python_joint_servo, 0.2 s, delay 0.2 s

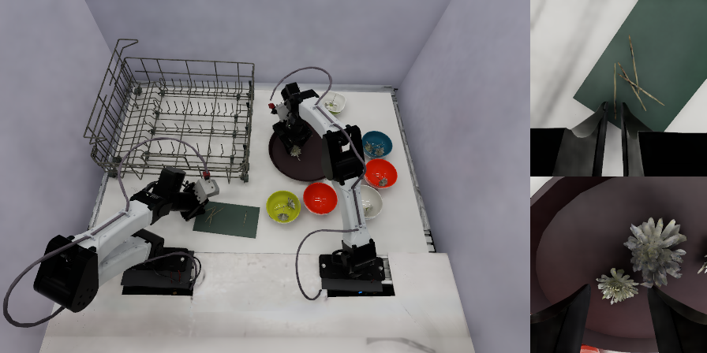R joints 22 139 119 -62 -3 -16, 433 -128 29, 11 10 -99, 61 -79 -2, 60. L joints -22 53 18 -21 23 30, 167 178 31, 32 -57 -76, -86 -50 1, 13. Camera -199 -21 976, 47 0 -88, 4 -100 2
right.servo_j([0.383, 2.420, 2.073, -1.074, -0.050, -0.272])
right.gripper.move(0.060)
left.servo_j([-0.380, 0.928, 0.313, -0.367, 0.409, 0.528])
left.gripper.move(0.013)

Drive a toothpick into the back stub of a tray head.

right.servo_j([0.388, 2.438, 2.048, -1.054, -0.028, -0.270])
left.servo_j([-0.394, 0.985, 0.281, -0.273, 0.400, 0.517])
